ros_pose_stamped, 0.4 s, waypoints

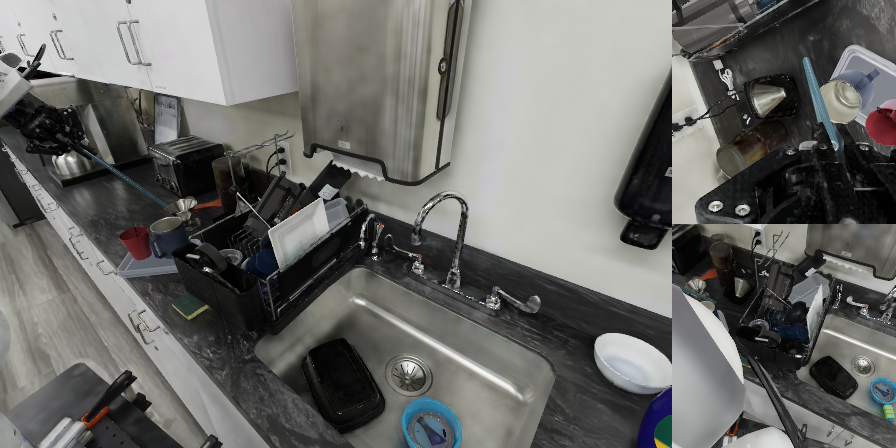R 406 373 385, 55 -19 -81, -70 43 -57, 10. Camera 77 -478 605, 73 46 -51, 51 -86 -4
pose: {position: {x: 0.4057, y: 0.3727, z: 0.3853}, orientation: {x: -0.479, y: 0.823, z: -0.233, w: 0.199}}
gripper: {position: 0.0104}

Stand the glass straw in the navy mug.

pose: {position: {x: 0.4228, y: 0.3987, z: 0.2758}, orientation: {x: -0.702, y: 0.646, z: -0.152, w: 0.259}}
gripper: {position: 0.0004}
